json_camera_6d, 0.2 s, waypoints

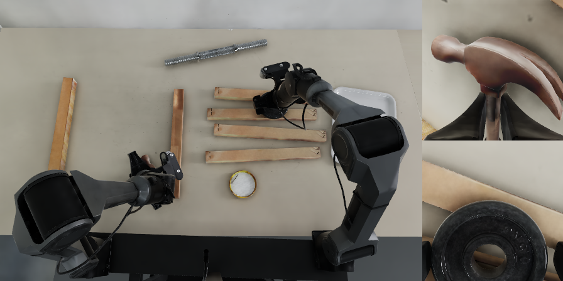R 197 -114 912, -7 12 99, 96 -26 10, 106. L -205 107 839, -45 2 90, 39 91 17, 13. Camera 851, 0 -34 -94
{"right": {"position": [0.197, -0.114, 0.912], "rotation": [-0.269, -0.958, 0.100, 0.961, -0.260, 0.096], "gripper": 0.106}, "left": {"position": [-0.205, 0.107, 0.839], "rotation": [0.807, -0.423, 0.412, 0.389, 0.906, 0.169], "gripper": 0.013}}

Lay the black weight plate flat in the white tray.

{"right": {"position": [0.197, -0.114, 0.912], "rotation": [-0.268, -0.958, 0.099, 0.961, -0.259, 0.095], "gripper": 0.106}, "left": {"position": [-0.203, 0.100, 0.840], "rotation": [0.802, -0.441, 0.404, 0.396, 0.897, 0.195], "gripper": 0.000}}
